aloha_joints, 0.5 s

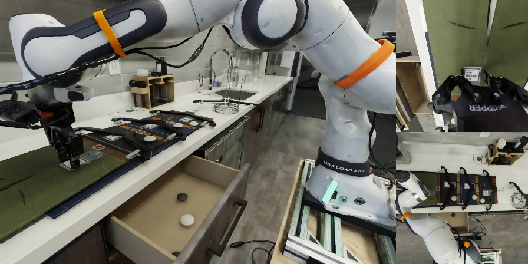R joints 39 52 -4 -62 2 114 122, 620 459 239, 0 0 -100, 100 5 0, 54. Camera 80 649 523, 50 -78 -37, -83 -55 3
[0.685, 0.906, -0.075, -1.084, 0.038, 1.997, 2.124, 0.62]

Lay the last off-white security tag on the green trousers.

[0.689, 0.736, -0.070, -1.221, 0.028, 1.962, 2.068, 0.69]
